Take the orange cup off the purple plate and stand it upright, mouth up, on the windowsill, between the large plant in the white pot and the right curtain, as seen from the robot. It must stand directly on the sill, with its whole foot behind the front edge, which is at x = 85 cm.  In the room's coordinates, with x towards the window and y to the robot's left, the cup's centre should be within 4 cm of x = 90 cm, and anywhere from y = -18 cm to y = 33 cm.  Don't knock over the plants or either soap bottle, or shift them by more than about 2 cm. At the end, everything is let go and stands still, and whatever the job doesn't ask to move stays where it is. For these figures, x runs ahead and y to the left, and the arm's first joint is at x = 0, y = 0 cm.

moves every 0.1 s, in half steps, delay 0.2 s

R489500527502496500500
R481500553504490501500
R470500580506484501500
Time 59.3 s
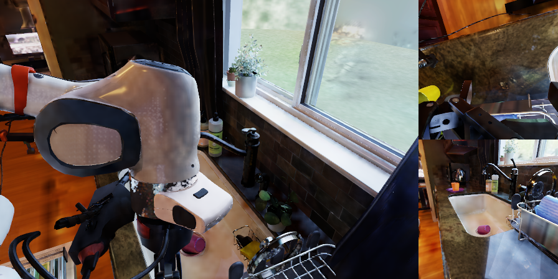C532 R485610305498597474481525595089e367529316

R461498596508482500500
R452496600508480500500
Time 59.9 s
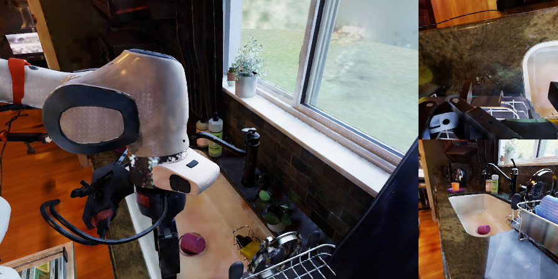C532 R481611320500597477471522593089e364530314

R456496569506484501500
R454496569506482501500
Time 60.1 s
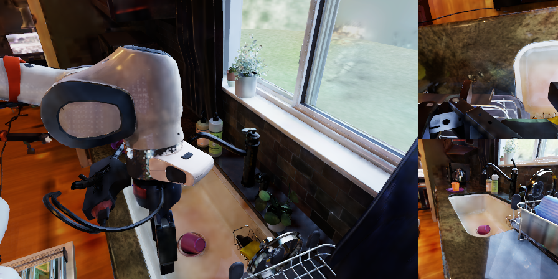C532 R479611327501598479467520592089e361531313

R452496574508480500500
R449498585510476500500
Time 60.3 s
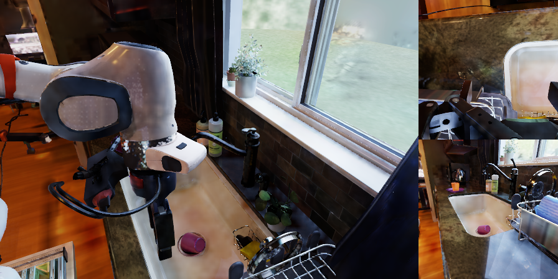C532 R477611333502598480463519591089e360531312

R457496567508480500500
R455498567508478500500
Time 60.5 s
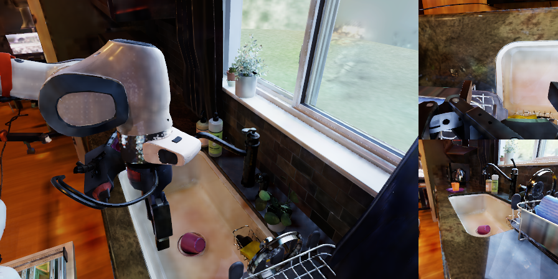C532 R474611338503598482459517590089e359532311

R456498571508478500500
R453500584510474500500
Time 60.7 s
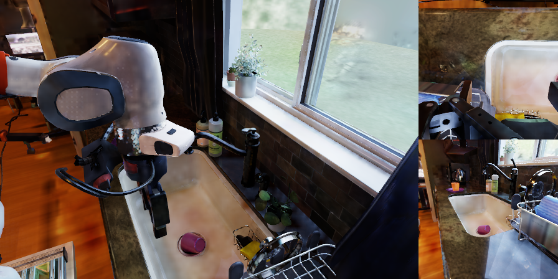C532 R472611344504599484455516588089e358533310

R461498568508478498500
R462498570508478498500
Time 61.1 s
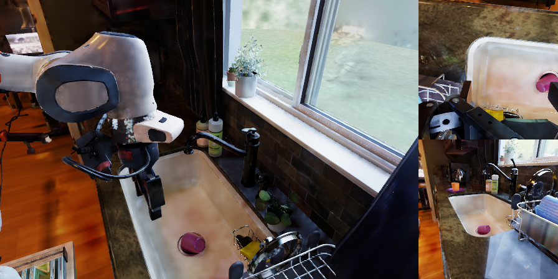C532 R467611353505599487447513584089e357533308

R465502567510478498500
R464502569512478497500
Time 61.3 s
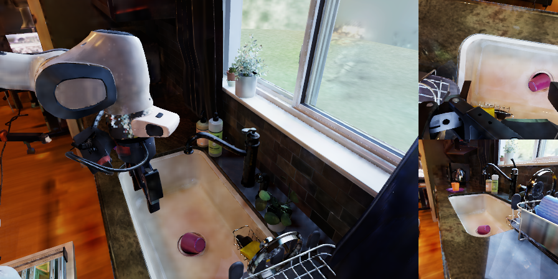C532 R465611358505599489444512582089e356534307

R463502574512476497500
R457502585514474497500
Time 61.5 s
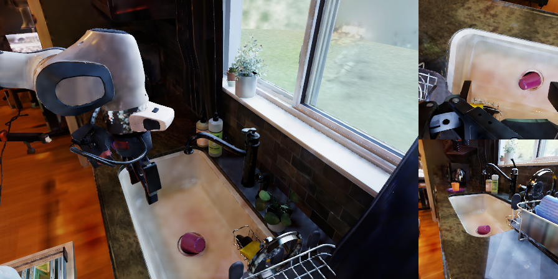C532 R462612365506599491438510578089e357534305

R465500567512478497500
R463502567512478497500
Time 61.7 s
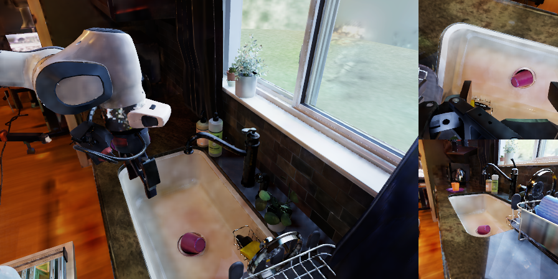C532 R459612370506600494434509575089e357534304

R462502572512478497500
R457504583514476497500
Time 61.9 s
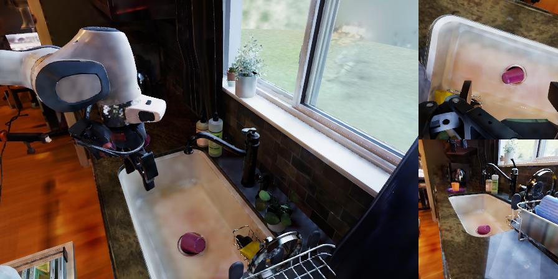C532 R457612375507600496431507572089e358534304

R465504567510480498500
R464506571512480497500
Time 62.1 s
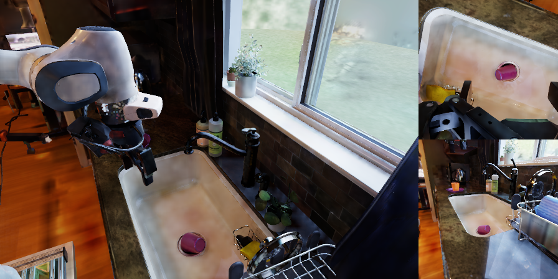C532 R455612379507600499428506570089e358534303

R465506575512478499500
R460508588514476499500
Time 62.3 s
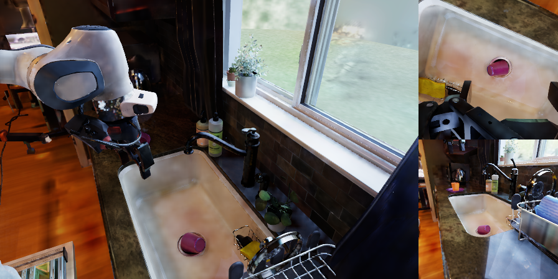C532 R452612386508600503424505565089e359534302

R468508570510482500500
R467510573510480500500
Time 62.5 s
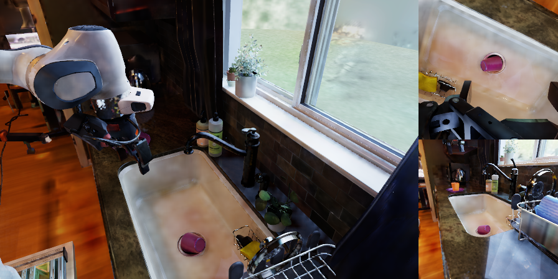C532 R449613391509599506422503562089e359534301

R465510577510480500500
R460510588512476497500
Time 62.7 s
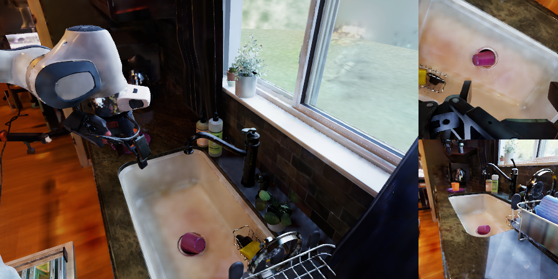C532 R447613397509599509419502559089e361533301

R467506573510480498500
R465506575510480498500
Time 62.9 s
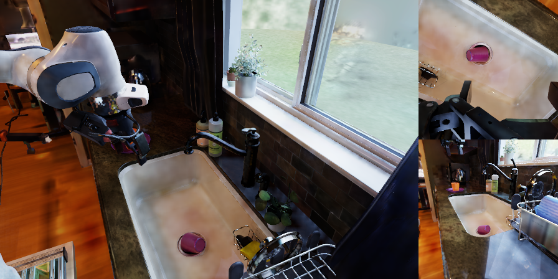C532 R444614402509599511417501555089e362533302

R466506579512478497500
R460506590513476495500
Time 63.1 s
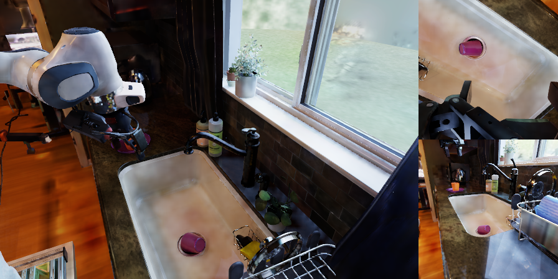C532 R442615406509599513415501552089e364532302

R469506572510480498500
R465508577510480498500
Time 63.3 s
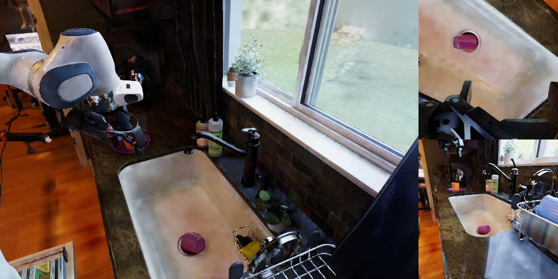C532 R440615411510598516413501549089e365531303

R466506581512480497500
R461506594514478497500
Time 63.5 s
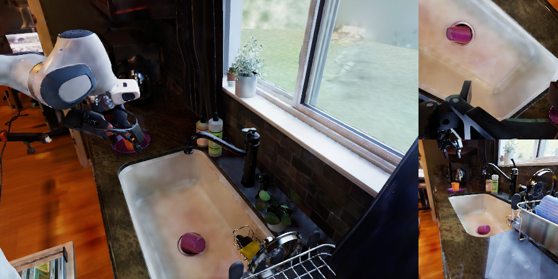C532 R437616417510598519410501544089e366531304

R467504577510482498500
R466506581512482497500
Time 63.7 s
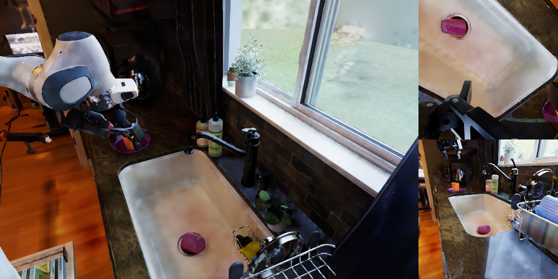C532 R435617421511597522409501541089e368530305

R466506587514482499500
R460508597516480499500
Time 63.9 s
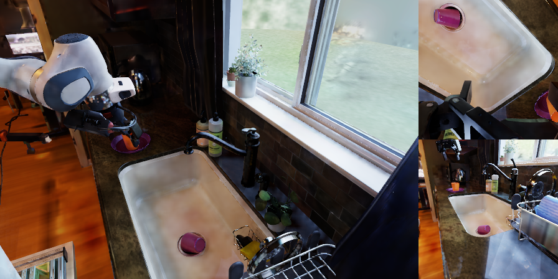C532 R432618427511596525407501537089e370529307

R466506579510484500500
R466508581512484499500
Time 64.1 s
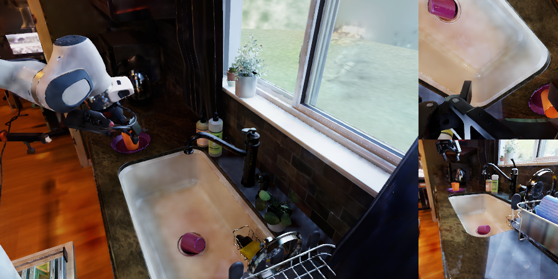C532 R430619433511595530406501533089e372528309

R466510587514484499500
R460512599516482499500
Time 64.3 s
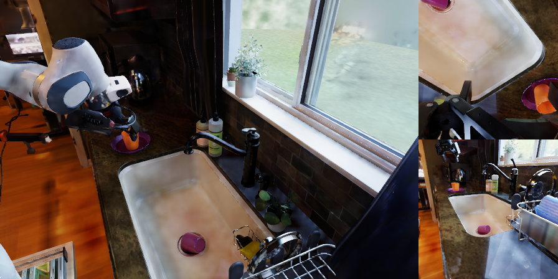C532 R427620438511594533404501530089e374528312

R466510579512484499500
R467514583512486499500
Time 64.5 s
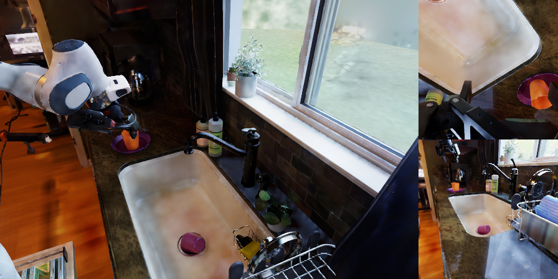C532 R426620442511593535404501528089e375527314

R468514587514486499500
R462516598518484498500
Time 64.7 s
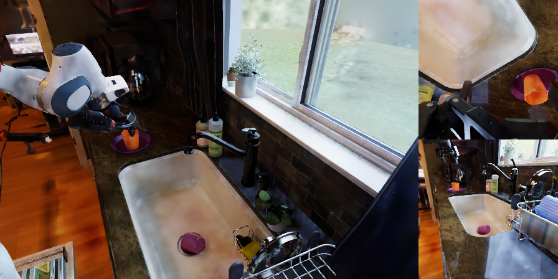C532 R422622449510591539403501524089e378526318

R468514581514486499500
R467518583515488501500
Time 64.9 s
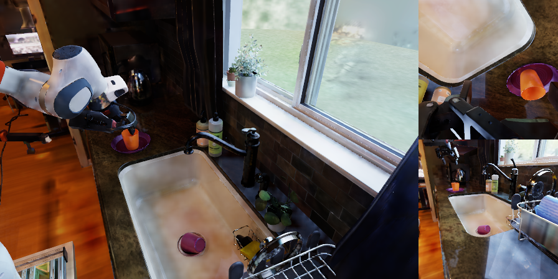C532 R420623454510590543402501521089e379526321

R471518584515488501500
R469518584516488501500
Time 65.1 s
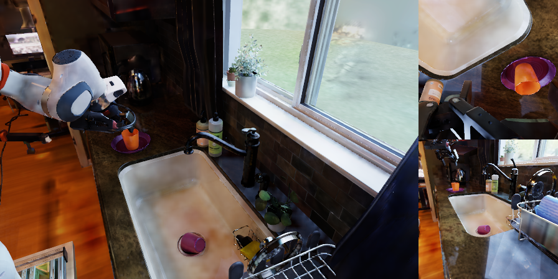C532 R418625459510588547402501519089e382526325

R470520580514488499500
R478514560510490500500
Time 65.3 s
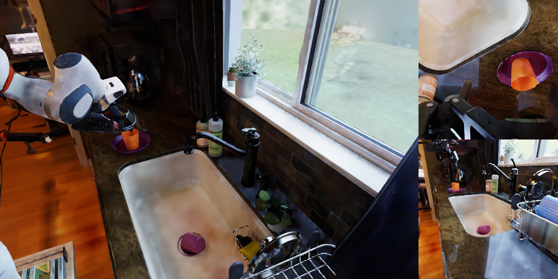C532 R416626464509586550401501517089e384526329

R483510553508492500500
R488506548508492498500
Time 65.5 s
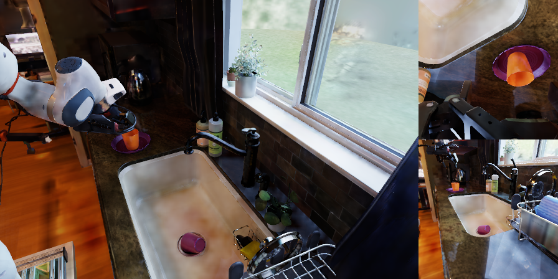C532 R414628469508584553401500515089e386526333

R489504545508492498500
R488506541508494498500
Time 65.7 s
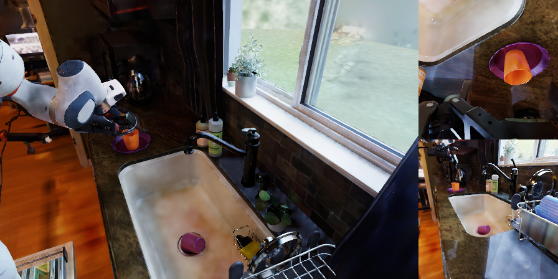C532 R413629471507584554401499514089e388527336

R490506537508494498500
R489506535506494499500
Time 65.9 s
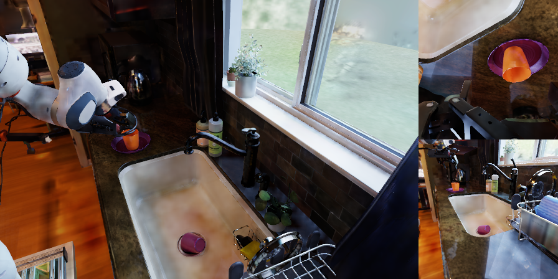C532 R413629473507583556401499514089e388527337

R489504533506494499500
R489502535506494499500
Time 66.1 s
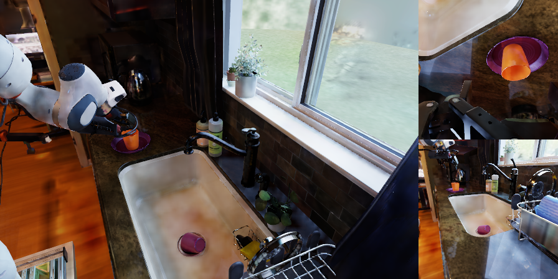C532 R412630475507582557401499513089e390527340

R490500531505494497500
R493500524503496497500
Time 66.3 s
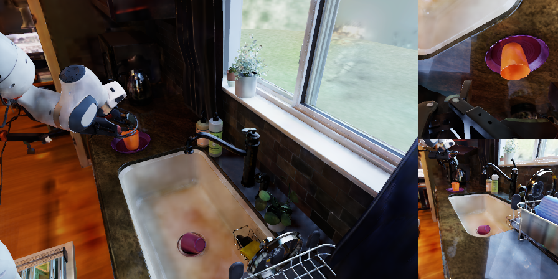C532 R412631477506581558401499512089e390528341

R494498520
R495496515
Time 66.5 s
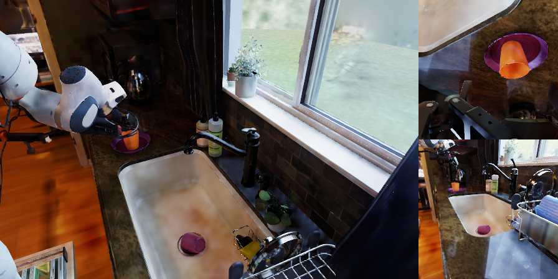C532 R411632478506580559401500511089e391528342

R497494515
R499494515
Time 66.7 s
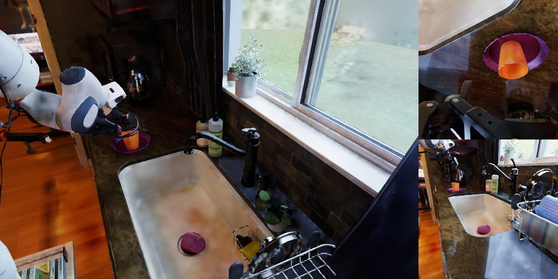C532 R411632478506580559401500510089e392528343

R501496512
R502498508
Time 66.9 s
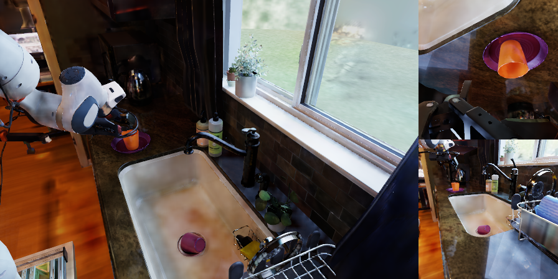C532 R410632479506580559401501510089e392528343

hold
hold
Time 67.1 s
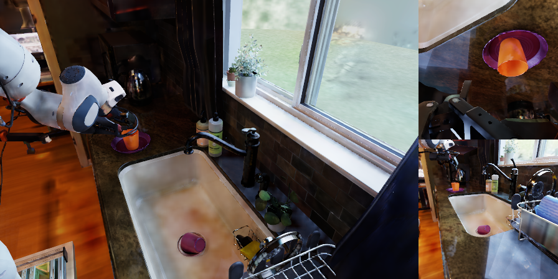C532 R410631480506580560401500510089e392528343

hold
hold
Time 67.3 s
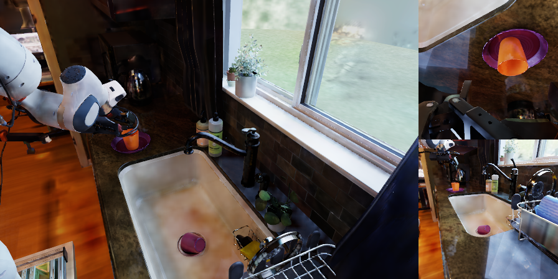C532 R410631480506580560401500510089e392528344

hold
R494516520504498499500
R487534542506498501500
R480554560508498500500
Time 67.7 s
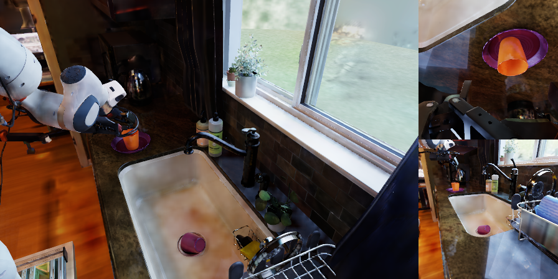C532 R410631481506580560401500510089e393528344

R475570573511498502500
R473572575511496502500
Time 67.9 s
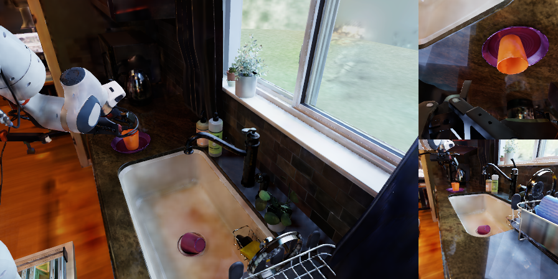C532 R410633483507578562400501510089e394529347

R471572576511496502500
R473562573508496500500
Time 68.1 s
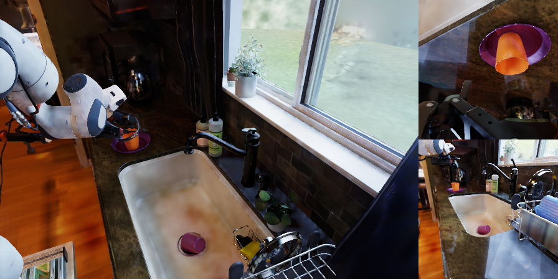C532 R409637487506577564400500509089e396532353

R477552566508496498500
R482540557508498498500
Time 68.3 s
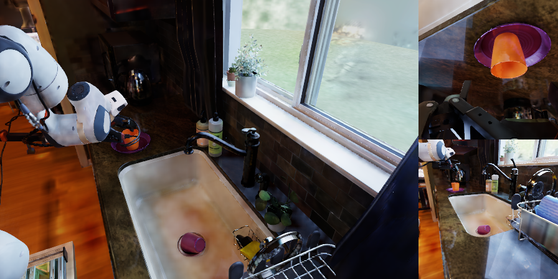C532 R407643492505575566400500508089e397535360

R489528543506498499500
R493522536506500501500
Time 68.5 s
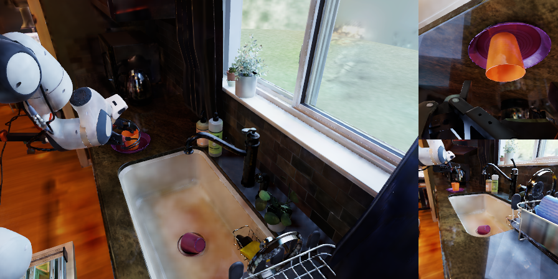C532 R405646495505575567400500507089e396537364

R494516530
R495514526
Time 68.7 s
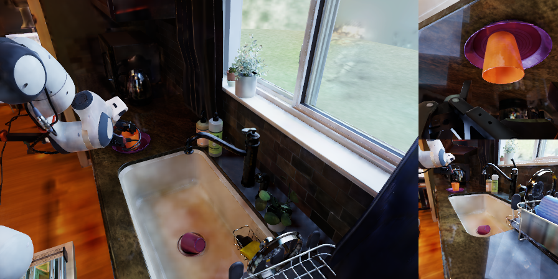C532 R404649498504573568400500506089e395540368

R495514524504500499500
R494512522
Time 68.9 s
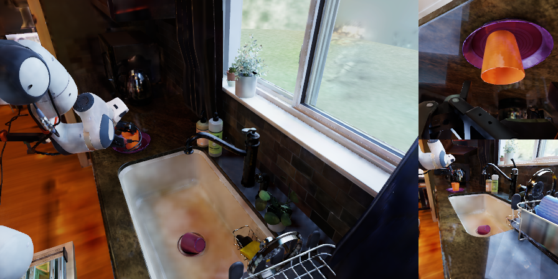C532 R404651500504573569400500506089e395542371

R494514522
R494514520504502499500
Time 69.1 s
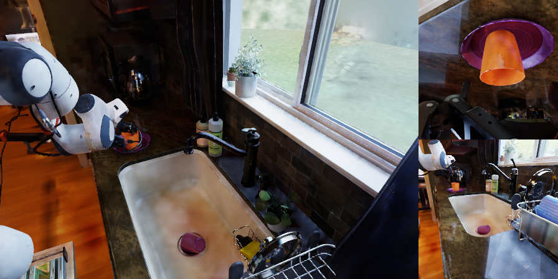C532 R403652501504572569400500505089e395543372

R496510517
R497506513
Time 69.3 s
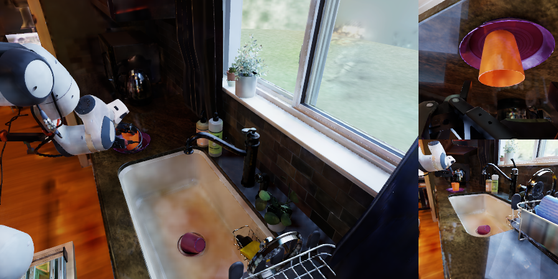C532 R403653502504572569400500505089e395544374

R498502511
R500498508
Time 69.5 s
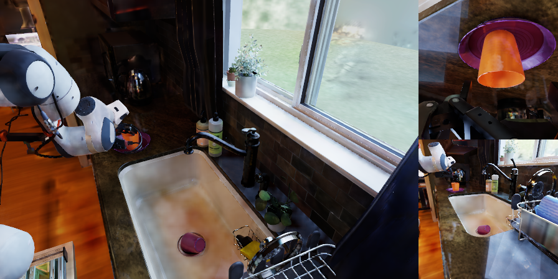C532 R402654503504571570400500505089e394545375

R501496506
R499498504
